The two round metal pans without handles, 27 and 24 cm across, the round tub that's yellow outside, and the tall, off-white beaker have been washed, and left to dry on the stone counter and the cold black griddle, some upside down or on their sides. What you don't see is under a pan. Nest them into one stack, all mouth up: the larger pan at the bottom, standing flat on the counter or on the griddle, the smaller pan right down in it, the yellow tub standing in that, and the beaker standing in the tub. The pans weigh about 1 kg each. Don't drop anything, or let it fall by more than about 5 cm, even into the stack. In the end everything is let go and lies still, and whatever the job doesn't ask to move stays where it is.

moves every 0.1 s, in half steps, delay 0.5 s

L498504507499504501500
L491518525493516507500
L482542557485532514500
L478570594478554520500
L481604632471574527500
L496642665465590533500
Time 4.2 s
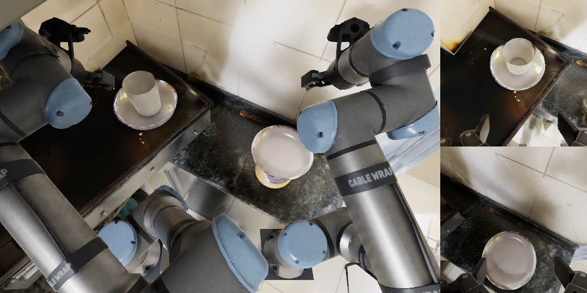C560 R567633373501588547600500499087 L412631375500588547600501497088

L517678689460602537500
L522648652468582530500
L544666653469584531500
L563678647469584531500
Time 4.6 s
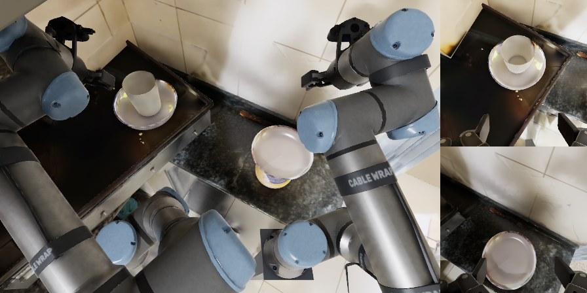C560 R567633373501588547600500499087 L410637383501591541598506482088

L577690641471586530500
L583682625472580529500
L573648596479564522500
L553602563487544515500
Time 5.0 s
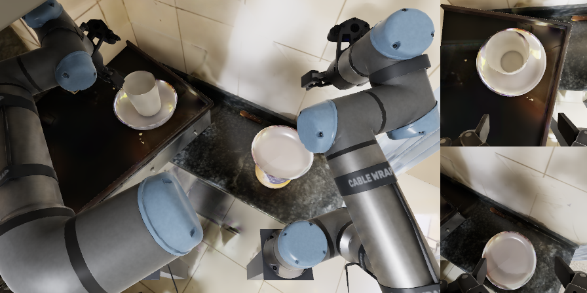C560 R567633373501588547600500499087 L411656403501597526583513445088

L533560538493526510500
L518532519496514504500
L508514512497506503500
L504506507
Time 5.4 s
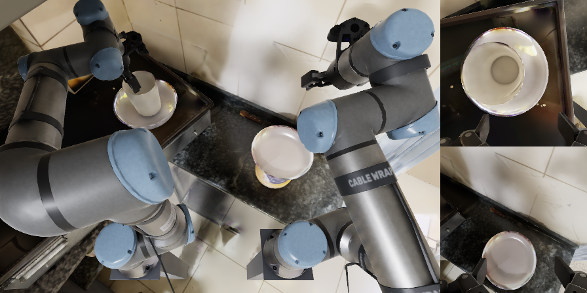C560 R567633373501588547600500499087 L419677419496599514558514420088

L501502504
hold
hold
hold
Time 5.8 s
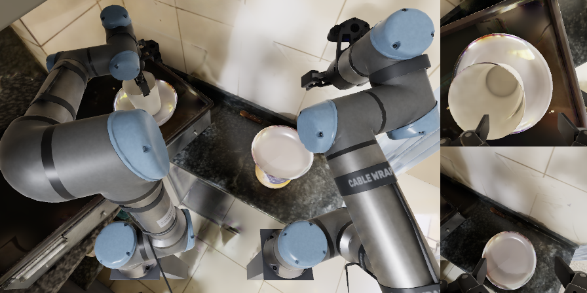C560 R567633373501588547600500499087 L423685423494599511548513413088

hold
hold
L500508497501500499460
L499518496501500499460
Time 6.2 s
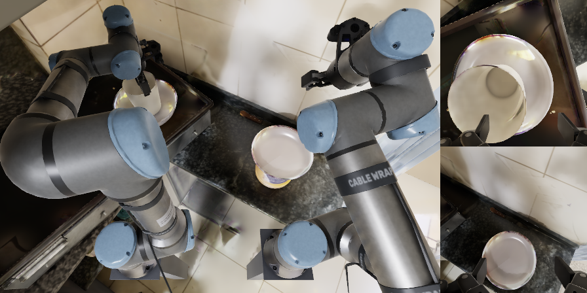C560 R567633373501588547600500499087 L423685423494599511548512413088

L497528494501500499460
L496536493
L497538494500500500463
L497542497500500500477
L499544499500500500491
L497544500500500500494
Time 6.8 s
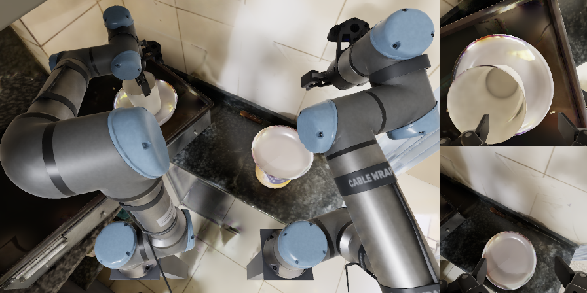C560 R567633373501588547600500499087 L423686423494599511548513413079

L496544501
L496544501
L497534503500500500460
L499524501500500500460
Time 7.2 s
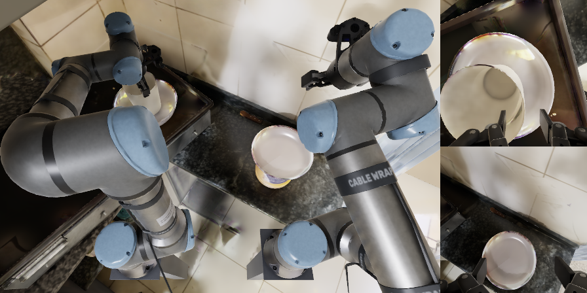C560 R567633373501588547600500499087 L423690423494599511548513413045

L499516501500500500460
L499510499
L499506499500500500467
L499504499500500500481
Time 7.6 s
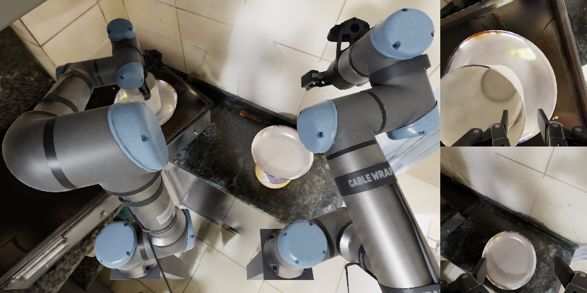C560 R567633373501588547600500499087 L423695423494599511548513413042

L499502499500500500493
L499502499500500500493
L499502499499500501493
hold
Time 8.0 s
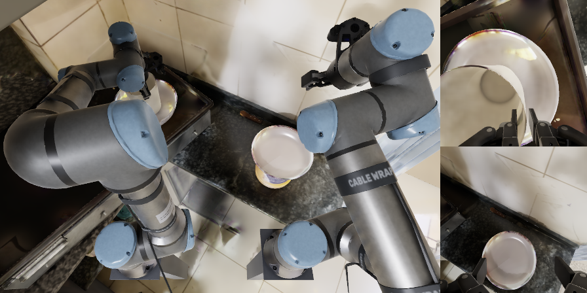C560 R567633373501588547600500499087 L423697423494599512548513413007

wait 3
L501488499
L501478499
L501466499
L503456500
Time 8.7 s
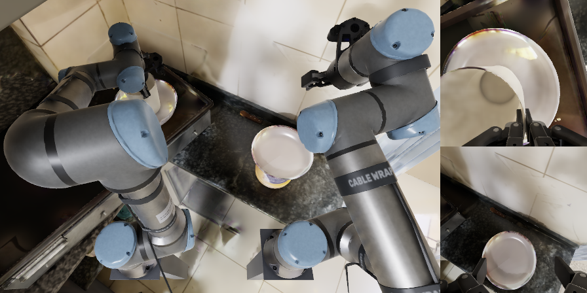C560 R567633373501588547600500499087 L422697423493599512548513413007

L501448501
L503446503
L501446501
L501446501
L501444501
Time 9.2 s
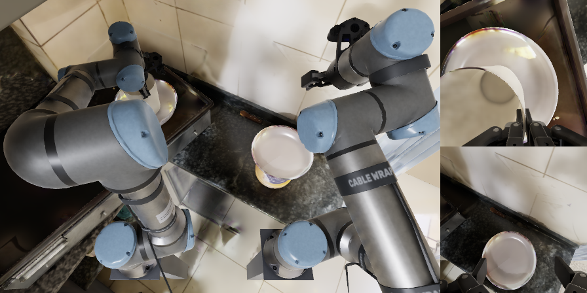C560 R567633373501588547600500499087 L422696423493599510548512413007

L500444503
L501444504
L501444504
L500444503
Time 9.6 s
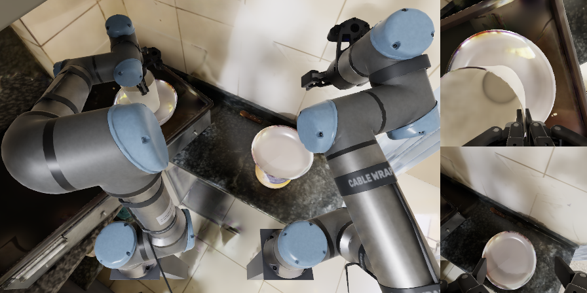C560 R567633373501588547600500499087 L422690423493599510548512413006

L501444501
L501456501
L501468501
L501478501
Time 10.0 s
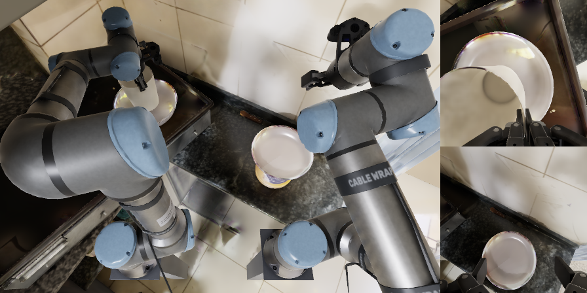C560 R567633373501588547600500499087 L422685423493599510548512413006

L501484501
L501488501
L501494501
hold
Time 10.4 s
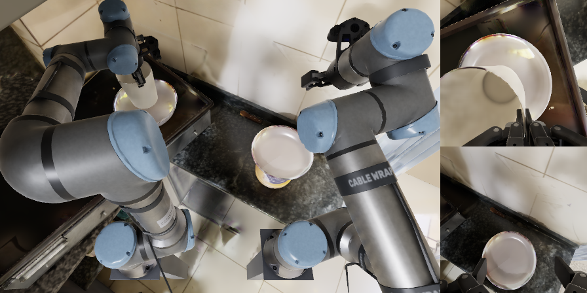C560 R567633373501588547600500499087 L422680423493599510548512413006

hold
hold
hold
hold
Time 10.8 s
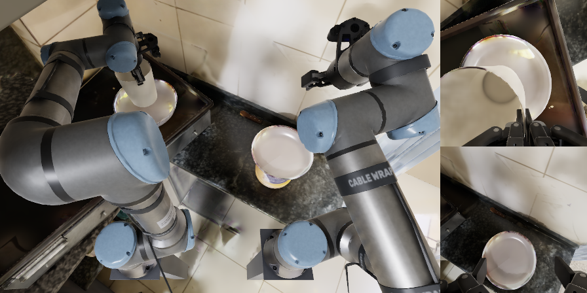C560 R567633373501588547600500499087 L423678423493599511548513413006

hold
hold
hold
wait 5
L479488487500490500493
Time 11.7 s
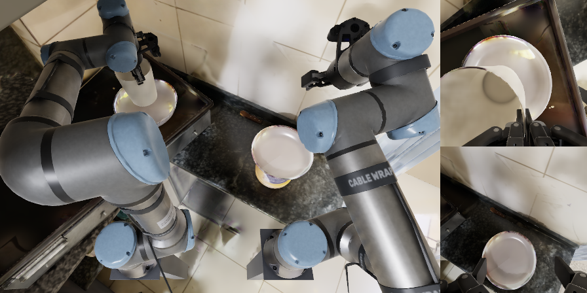C560 R567633373501588547600500499087 L423678423493599511548513413006

L427462448500464500493
L369432395501432501493
L326408342503404503493
L353422363503418503493
L360424349503414503493
L393442370503430503493
L426458405503448503493
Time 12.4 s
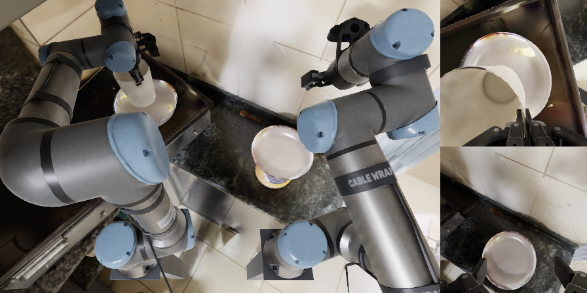C560 R567633373501588547600500499087 L418676420492599510554513417006

L454474436501466501493
L476486465501482501493
L489492483500492500493
L495496491
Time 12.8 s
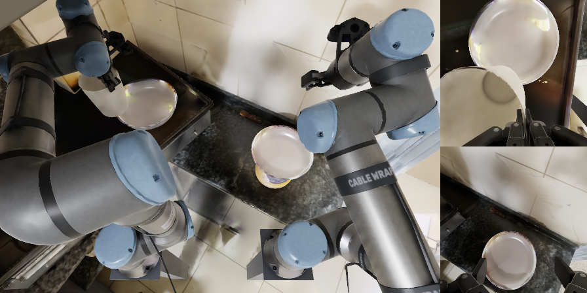C560 R567633373501588547600500499087 L399666402488599508580514442006

L499496496
L499498499
hold
hold
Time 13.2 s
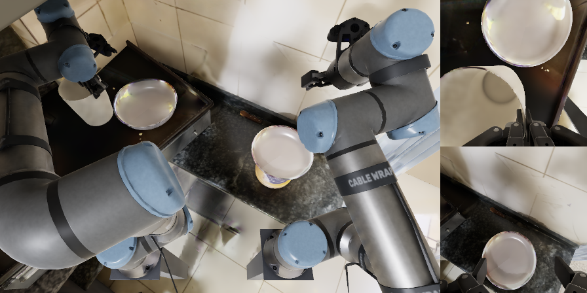C560 R567633373501588547600500499087 L394663395486599507587515454006

L494518497501496501493
L482564487501488501493
L469622466501478501493
L459672445501468501493
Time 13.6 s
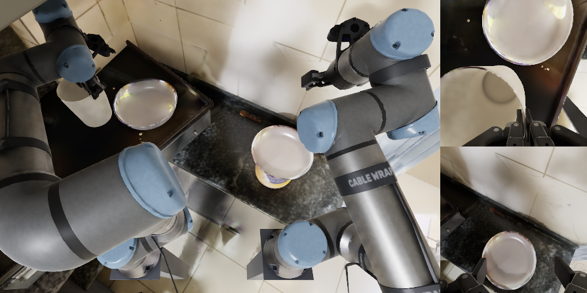C560 R567633373501588547600500499087 L393663394486599506588515454006

L461692429501464501493
L470670432501468501493
L482622448501478501493
L490574466500486500493
L496540481500494500493
L497520491
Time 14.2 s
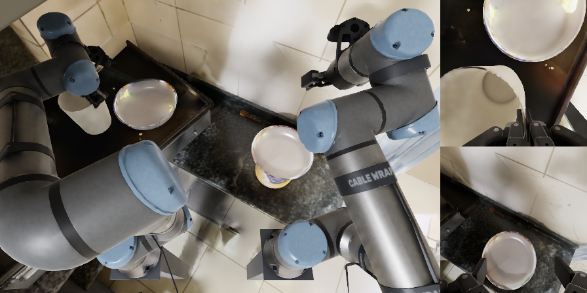C560 R567633373501588547600500499087 L389677390485599505592516463006

L499510496
L500506497
hold
hold
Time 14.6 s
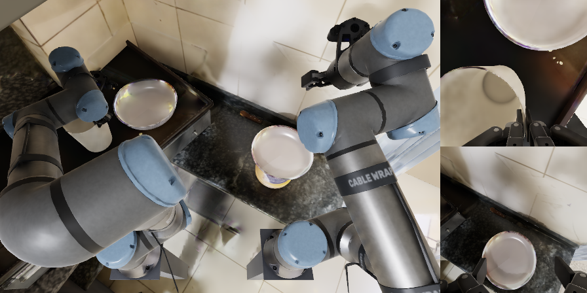C560 R567633373501588547600500499087 L387691384484599504595516472006

hold
hold
hold
L499508501
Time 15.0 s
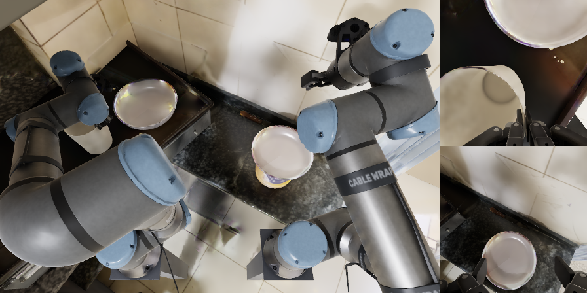C560 R567633373501588547600500499087 L387693384484599504595516472006

L499524501
L500534500
L500532500
L500522500
L500514500
L500506500
hold
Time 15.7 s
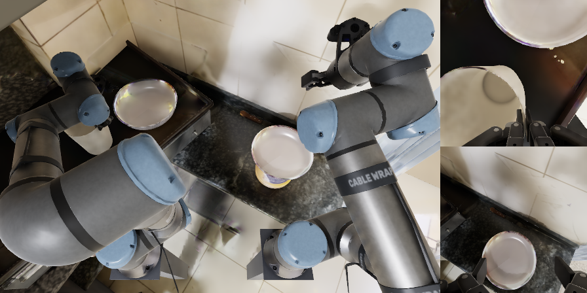C560 R567633373501588547600500499087 L387694384484599504595516472006

hold
hold
L500502500501500499515
L500500500501500499515
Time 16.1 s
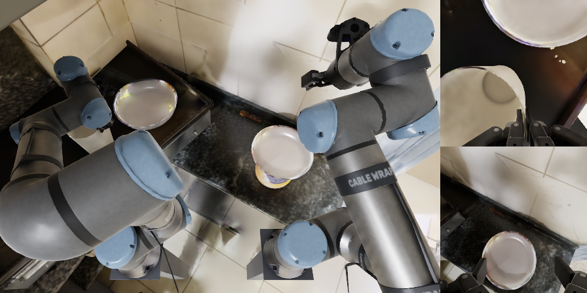C560 R567633373501588547600500499087 L387697384484599504595516472006

L500500500501500499515
L500500500500500500515
L500498500500500500512
hold
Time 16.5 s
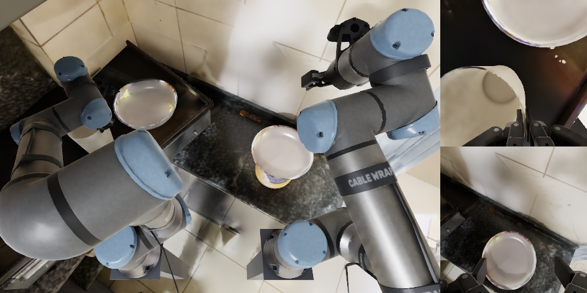C560 R567633373501588547600500499087 L387697384484599504595516472006

hold
hold
hold
hold
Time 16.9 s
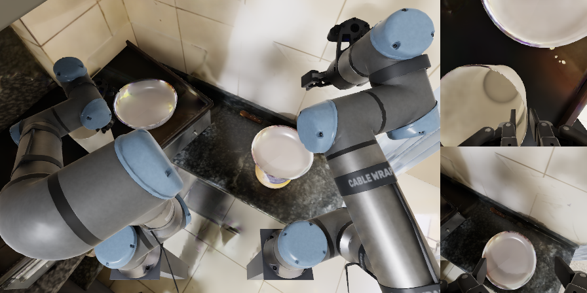C560 R567633373501588547600500499087 L387697384485599505595516472022

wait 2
L503490500
L503478500
L504468499
L506462497
L506458497
L509458497
L509456497
L509456497
L506466497
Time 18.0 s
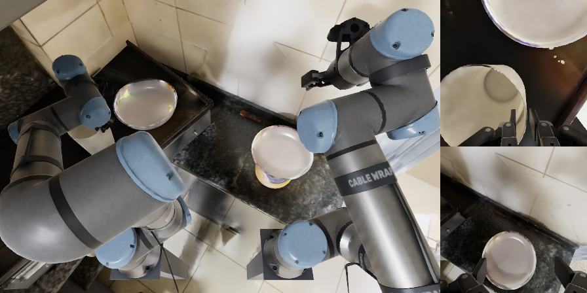C560 R567633373501588547600500499087 L387695384485599505595516472022

L504476499
L501488499
L500494500
hold
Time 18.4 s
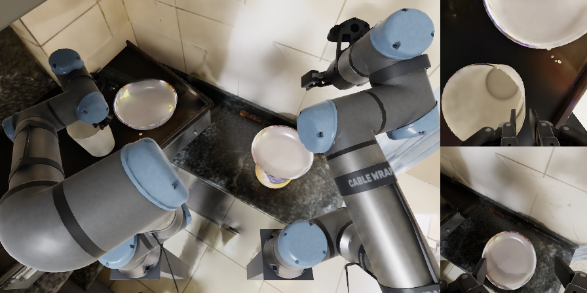C560 R567633373501588547600500499087 L388689383485599505595516472022

hold
hold
hold
R501514507497500500500
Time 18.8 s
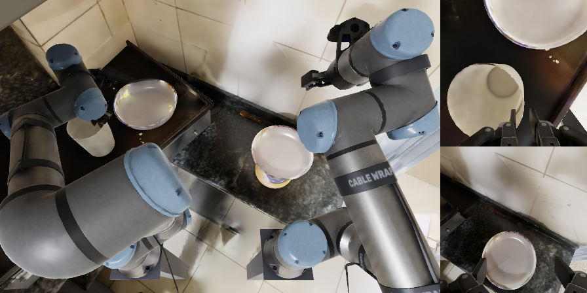C560 R567633373501588547600500499087 L389686383485599505595516472022

R506552521490502504500
R515612543479504506500
R532684558467506514500
R553754560457510521500
R548716546464508520500
R568756529461512528500
R582782503460514537500
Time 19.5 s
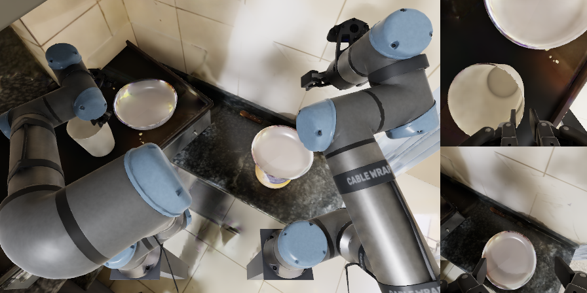C560 R568636374501589545600500498087 L389686383485599505595516472022

R568730494468512530500
R576752467468516538500
R576754440472518543500
R559700445478516535500
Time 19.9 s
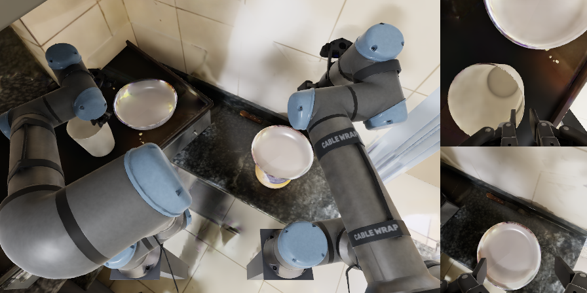C560 R573662381495595530600507494087 L389686383485599505595516472022

R553694431480518538500
R542668428486518535500
R532636435489514529500
R520594451492510521500
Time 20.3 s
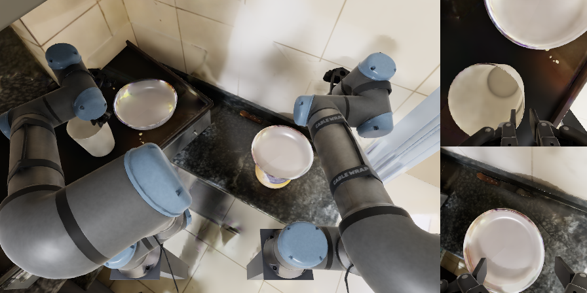C560 R582693380483597517597520486087 L389686383485599505595516472022

R511556468495506513500
R505530482498504507500
R502514490
R502508496
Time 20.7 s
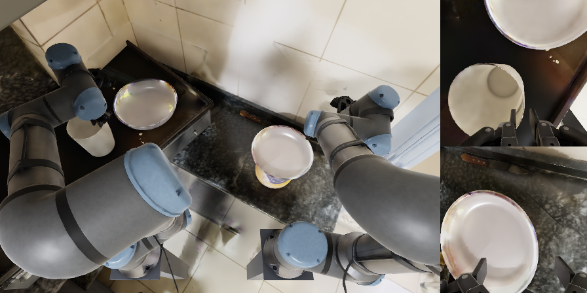C560 R589716372469594511592533477087 L389686383485599505595516472022

R500504497
hold
hold
hold
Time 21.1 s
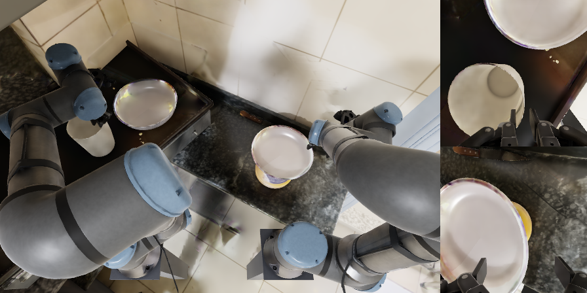C560 R590722369464593510589537474087 L389686383485599505595516472022

hold
hold
R498510504500500500460
R497520506500500500460
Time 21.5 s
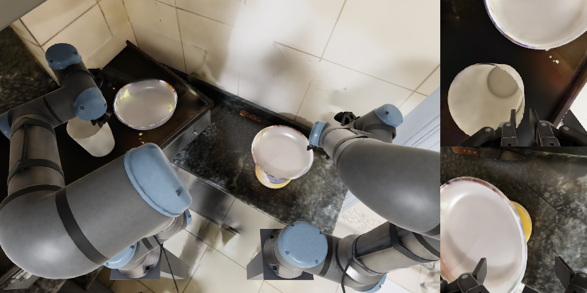C560 R590723368464593511589538474087 L389686383485599505595516472022

R496532507500500500460
R493538507
R490542507500500500468
R488544505500500500483
R486544505500500500494
R484544504500500500494
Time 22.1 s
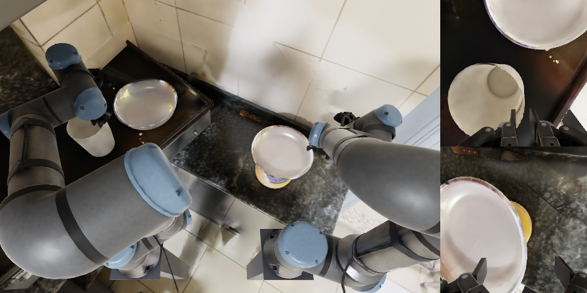C560 R590724369464593511589538474074 L389686383485599505595516472022

R483544505
R483544505
R483544505
R483544505
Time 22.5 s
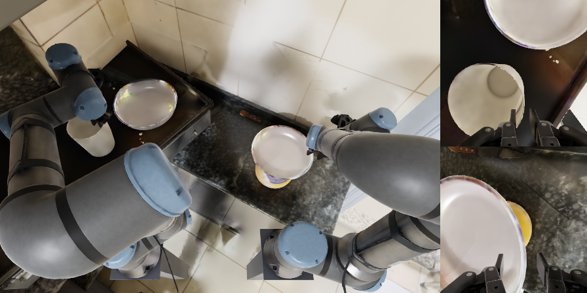C560 R589729369464593511589538474042 L389686383485599505595516472022

R487534504500500500460
R491524503500500500460
R493514501500500500460
R496506501
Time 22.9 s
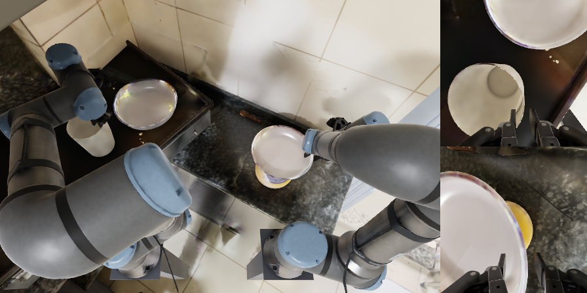C560 R587735370464593511589538474041 L389686383485599505595516472022

R497502500500500500472
R500500500500500500487
R500500500500500500495
R500498500500500500495
